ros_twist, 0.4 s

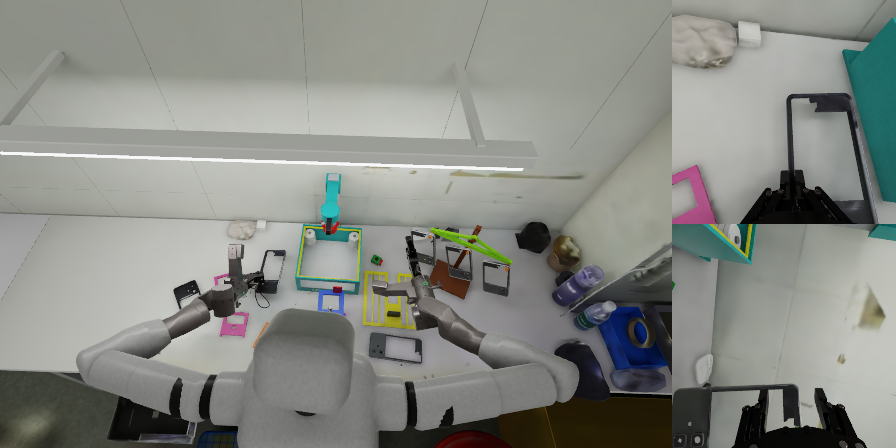R 502 -278 217, 98 9 -16, 14 18 97, 49. L 467 232 46, 69 -23 -68, -9 -97 24, 6. Camera -126 -46 1235, 57 1 -82, 3 -100 1

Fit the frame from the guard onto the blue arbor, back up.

right_twist: {linear: {x: -0.008, y: 0.124, z: 0.008}, angular: {x: 0.31, y: 0.30, z: 0.20}}
right_gripper: {position: 0.043}
left_twist: {linear: {x: -0.005, y: -0.006, z: 0.005}, angular: {x: -0.45, y: 0.01, z: -0.01}}
left_gripper: {position: 0.000}
